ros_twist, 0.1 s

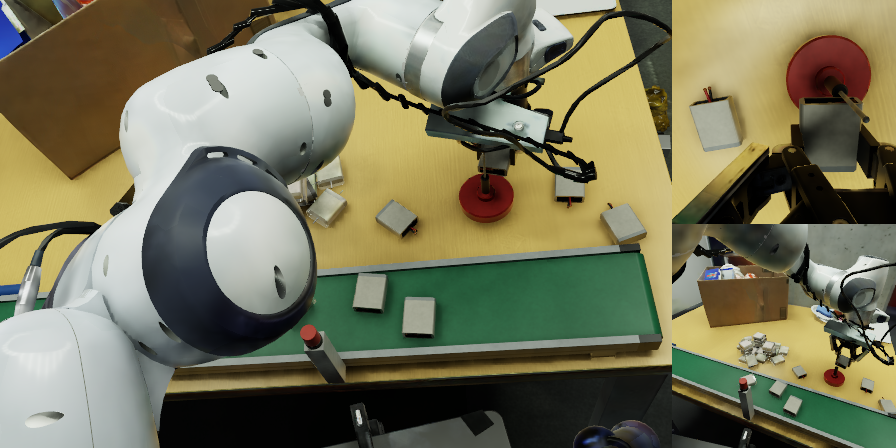R 679 -312 81, 0 1 -100, 39 92 1, 41. Camera 109 -225 871, 53 16 -84, -6 -97 -22

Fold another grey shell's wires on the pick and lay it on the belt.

twist: {linear: {x: -0.001, y: -0.007, z: 0.005}, angular: {x: 0.00, y: 0.00, z: 0.00}}
gripper: {position: 0.001}
